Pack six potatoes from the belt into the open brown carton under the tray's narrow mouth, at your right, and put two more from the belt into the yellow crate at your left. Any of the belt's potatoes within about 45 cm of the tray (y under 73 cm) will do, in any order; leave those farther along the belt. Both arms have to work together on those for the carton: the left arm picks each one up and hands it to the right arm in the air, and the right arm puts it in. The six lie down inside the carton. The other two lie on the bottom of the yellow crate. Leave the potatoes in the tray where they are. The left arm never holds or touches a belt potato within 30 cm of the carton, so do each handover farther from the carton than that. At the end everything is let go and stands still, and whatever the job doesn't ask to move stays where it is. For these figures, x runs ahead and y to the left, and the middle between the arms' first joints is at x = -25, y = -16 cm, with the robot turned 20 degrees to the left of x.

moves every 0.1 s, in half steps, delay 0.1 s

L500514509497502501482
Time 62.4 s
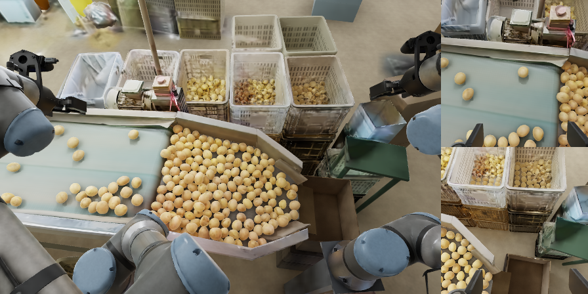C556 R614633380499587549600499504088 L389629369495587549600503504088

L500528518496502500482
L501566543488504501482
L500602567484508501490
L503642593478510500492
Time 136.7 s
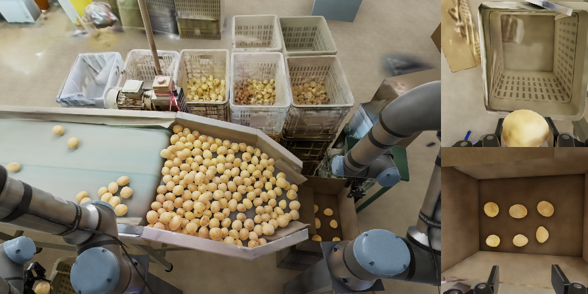C556 R641781371490598480513521597058 L335755270518598490495511599046

L546722467472502479490
L547728465470502479490
L548732466470502479490
L548734466470502479490
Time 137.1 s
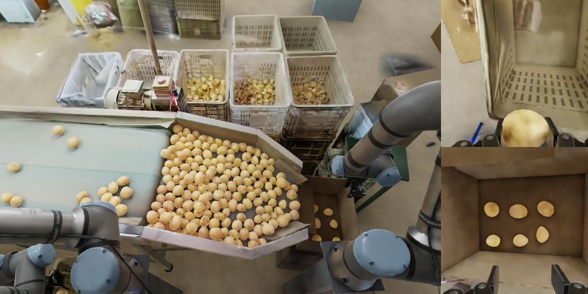C556 R641781371490597480512521597058 L339781266526594479497522597046

L547736468470502479490
L544738471473502482490
L539738475477502484490
L532740480482500487490
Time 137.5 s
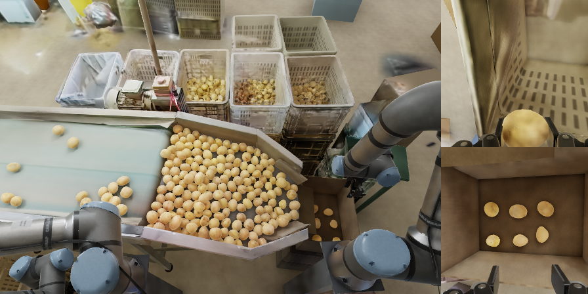C556 R641781371490598480512521597058 L344809261534588468500534594046

L525740486487500491490
L518742491492500494490
L511742496495500497490
L507742499
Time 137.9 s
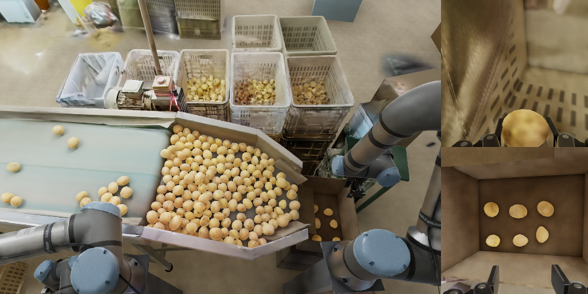C556 R641781371490598480512521597058 L347837259538585463502540592046

L506742501
L505730503
L505720503
L505686503
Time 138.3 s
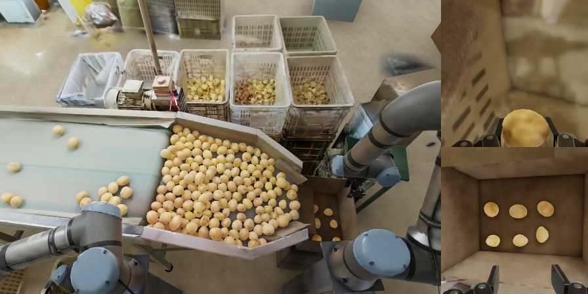C556 R641781371490598480512521597058 L348866259538584462502541591046

L504656502
L504616502
L504586502
L502554501500500500516
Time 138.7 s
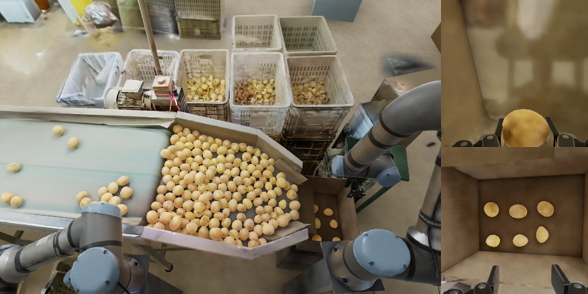C556 R641781371490597480512521597058 L348885259538584462502541591046

L501532503500500500516
L501518503500500500516
L501510503500500500516
L501506503500500500515
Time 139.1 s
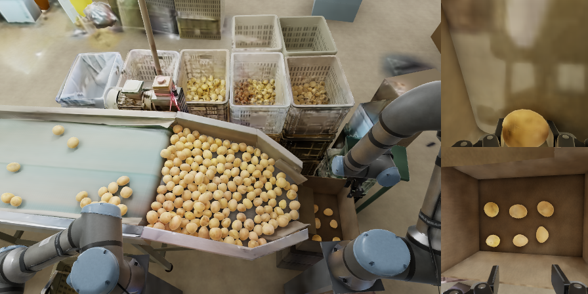C556 R641781371490597480512521597058 L348890259538584462502541591053

L501504503
hold
hold
hold
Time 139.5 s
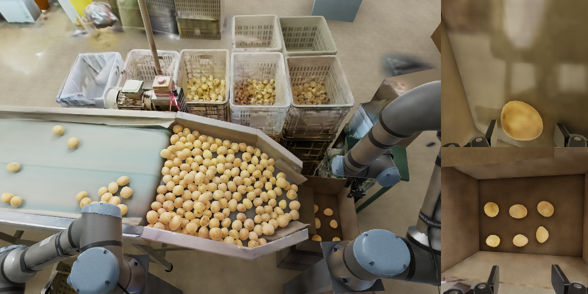C556 R641781371490598480512521597058 L348891259538584462502541591062

hold
L502484501
L502468501
L502420501
L496376498
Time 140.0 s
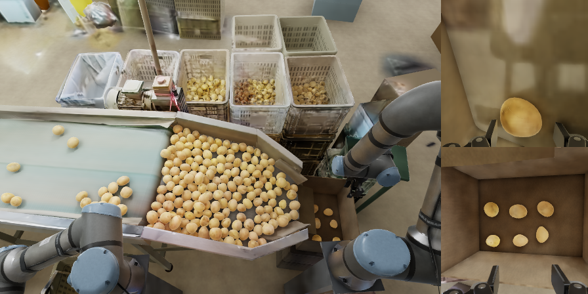C556 R641781371490598480512521597058 L349890259539584462502541591061

L496328498
L496294498
L496272498
L498258499
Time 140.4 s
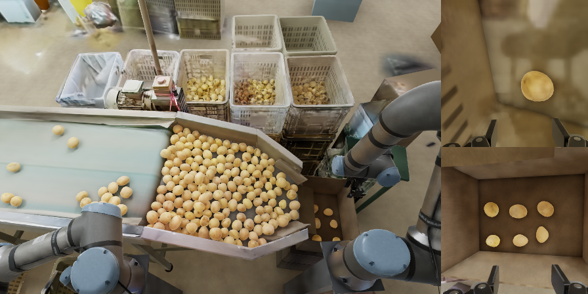C556 R641781371490598480512521597058 L348872259539584462502541591061

L498252499
L497248501
L496248504504500504500
L492248507506500505500
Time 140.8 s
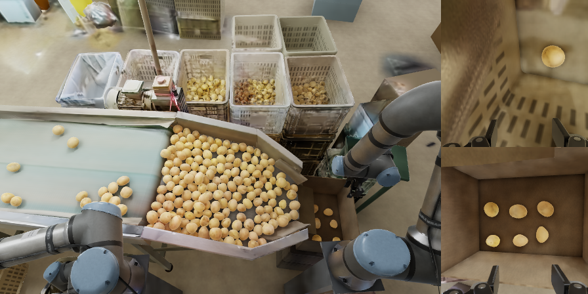C556 R641781371490598480512521597058 L348843259539584462502541591061

L489248513512500508506
L486248515515500510506
L481250520516500513506
L479250523518500513506
